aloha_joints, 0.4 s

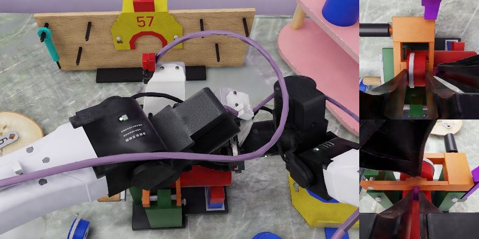R joints 25 87 41 23 -66 -22, 252 -21 165, -4 99 -16, 100 5 1, 9. L joints -60 98 89 -61 -35 -55, 251 23 189, 64 3 -76, 3 -100 -1, 28. Camera 5 -10 706, 51 1 -86, 1 -100 -1
[-1.046, 1.704, 1.559, -1.058, -0.607, -0.952, 0.32, 0.438, 1.516, 0.714, 0.395, -1.145, -0.381, 0.10]

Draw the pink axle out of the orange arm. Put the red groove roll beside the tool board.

[-1.046, 1.704, 1.559, -1.057, -0.607, -0.952, 0.18, 0.399, 1.496, 0.708, 0.335, -1.196, -0.427, 0.00]
